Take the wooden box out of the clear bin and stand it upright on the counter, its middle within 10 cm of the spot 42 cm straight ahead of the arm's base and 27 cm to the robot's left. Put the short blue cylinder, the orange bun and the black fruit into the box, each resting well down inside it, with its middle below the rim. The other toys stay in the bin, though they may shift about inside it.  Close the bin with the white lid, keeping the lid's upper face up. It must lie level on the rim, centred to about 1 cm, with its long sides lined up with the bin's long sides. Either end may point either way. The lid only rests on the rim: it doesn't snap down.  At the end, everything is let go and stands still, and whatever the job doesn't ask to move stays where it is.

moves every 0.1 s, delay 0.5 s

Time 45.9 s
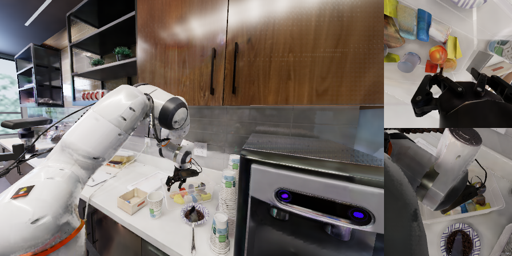C506 R472628459476597503427484434081e471495363

R504513509506505494500
R501517507504504495500
R499519505503503497500
R499517503502503498500
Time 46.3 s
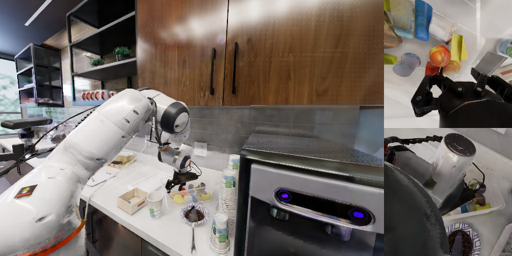C506 R472633461478597507426488434081e472498365

R499514503502503499500
R500512503502503500500
R500510503502503500500
R500510503502503500500
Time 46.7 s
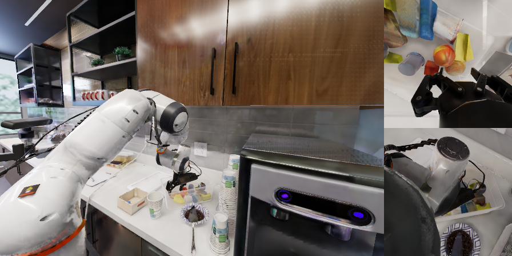C506 R473635463483598511424494435081e471498366

R499509502502503500500
R498507501
R499504501
hold
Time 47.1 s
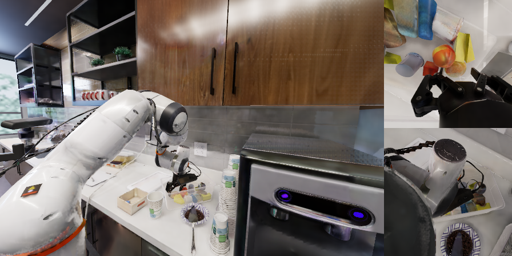C506 R473637463484598511424496435081e470499367

R501498500
R501497500
R501497500
R501497500
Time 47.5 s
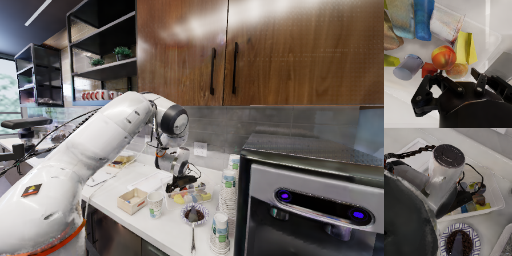C506 R473639464485598514422497437081e471500368

R501497500
R501497500
R501497500
R501497500
R501498500
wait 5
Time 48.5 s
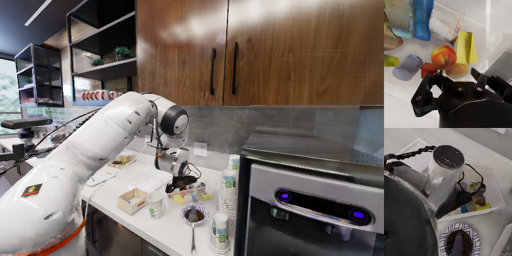C506 R473639464485598514422497437081e471500368

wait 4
R499500499499500500460
R499500499499500500460
R500500499499500500460
R500500499499500500460
R501500499500500500460
R501500500500500500460
